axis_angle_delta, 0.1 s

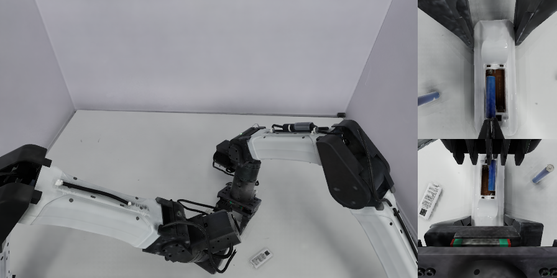R 241 -65 15, -42 19 -89, 50 86 -5, 50. L 160 -8 45, 42 -26 -87, -53 -85 -1, 0. Camera -165 1 671, 76 0 -66, 1 -100 2

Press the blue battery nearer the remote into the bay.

right position: 0.1 0.2 -0.1; rotation: 0.76 -0.14 0.64 0.5; gripper: 4.0
left position: 0.3 0.0 -0.4; rotation: -0.01 -0.80 0.60 0.5
